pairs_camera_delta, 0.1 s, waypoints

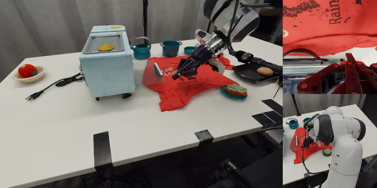R 152 -76 619, -72 62 31, 16 58 -80, 0. Camera 391, -3 -78 -62

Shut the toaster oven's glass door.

position x=-7 y=+3 z=+14 rotation rx=+1.6 ry=-0.7 rz=+1.5
